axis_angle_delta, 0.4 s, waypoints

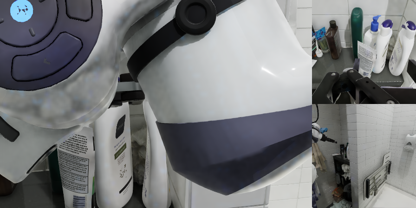R 606 326 265, 85 -27 -46, -29 -96 1, 76. Camera 112 444 459, 85 -37 -37, -40 -92 0

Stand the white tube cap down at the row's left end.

position: 6.5 -2.2 -9.6; rotation: -0.05 -0.51 0.86 21.4; gripper: 6.6
